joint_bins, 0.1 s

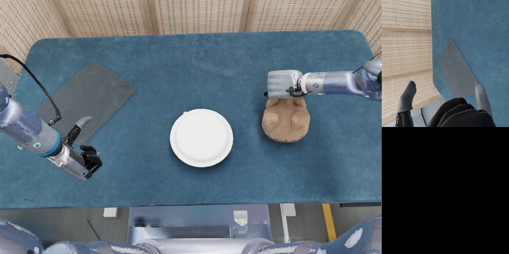R joints 53 -80 17 -41 16 -42 -166, 507 -286 102, 19 -40 -90, 31 89 -33, 94, tips -9 70 141, -15 154 147, -23 84 87, -35 87 69, -52 89 61. L joints -33 -39 -49 -111 -117 58 11, 295 268 216, 85 7 -51, -51 -4 -86, 95, tips 34 74 136, 42 159 140, 41 86 80, 48 89 59, 62 90 47. Camera 12 7 844, 45 2 -89, 0 -100 -2

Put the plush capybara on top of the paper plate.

128 128 128 128 128 127 128 139 128 130 126 128 128 128 128 128 128 128 128 128 128 128 128 128 128 128 128 128 128 128 255 128 128 128 128 128 128 128 128 128 128 128 128 128 128 128
